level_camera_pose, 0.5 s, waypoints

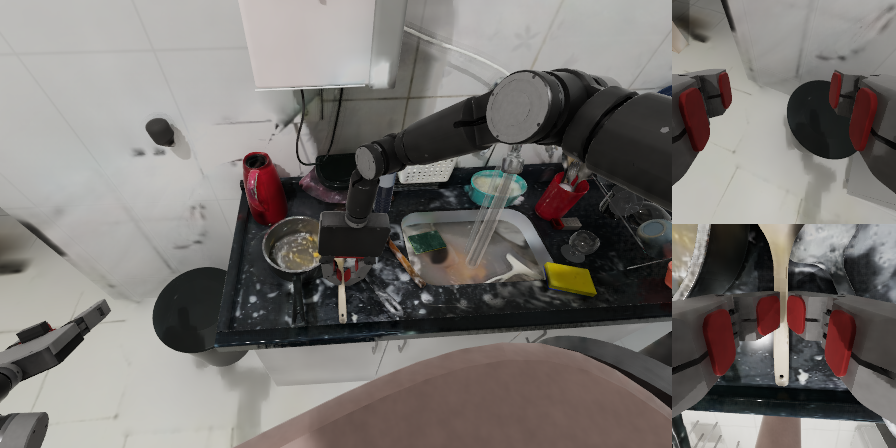R 15 761 421, -9 100 2, 100 9 0, 12. L -636 752 311, -32 68 66, 90 0 44, 106. Base. Head -24 52. Camera 777, 0 78 63, 100 0 0
R504690355491600502600509500012 L341688328468568566590500544106 B500500500 E500500

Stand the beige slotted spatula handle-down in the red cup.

R504690355491600502600509500031 B500500496
